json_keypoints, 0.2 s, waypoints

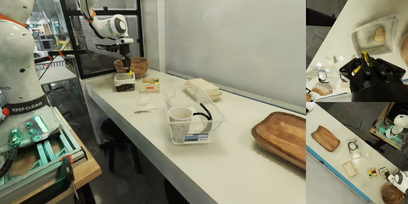R 573 216 134, -5 -22 -97, 75 63 -18, 14. Camera 19 -696 406, 57 69 -45, 75 -66 -6
{"arm": {"points": [579.5, 242.6, 251.1, 560.1, 205.6, 137.3, 585.8, 227.3, 131.0]}}

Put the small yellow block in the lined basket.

{"arm": {"points": [583.6, 239.5, 253.6, 570.5, 207.2, 138.3, 585.4, 220.1, 134.7]}}
